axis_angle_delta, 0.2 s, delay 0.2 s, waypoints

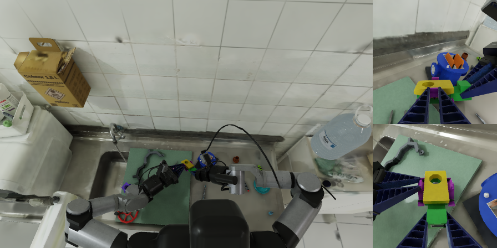R 360 19 104, 38 65 -66, 49 -75 -44, 26. L 386 75 116, 60 -77 -20, -72 -64 27, 15. Camera 58 50 1170, 48 0 -88, -2 -100 -1

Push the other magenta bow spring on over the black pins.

right position: 0.0 0.0 -0.1; rotation: -0.79 0.47 -0.38 0.2; gripper: 0.0
left position: 0.0 0.0 0.1; rotation: -0.87 0.41 -0.28 0.5; gripper: 1.9
